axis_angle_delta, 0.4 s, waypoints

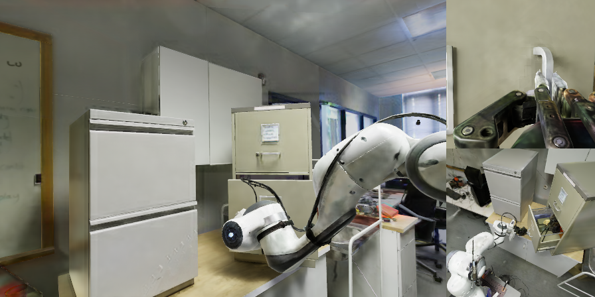R 625 -133 220, 39 -87 -32, -22 25 -94, 12. Camera 36 510 545, 82 -58 2, -58 -82 -2

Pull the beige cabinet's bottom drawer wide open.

position: -2.7 3.5 0.8; rotation: 0.63 0.27 0.73 1.1; gripper: 6.1
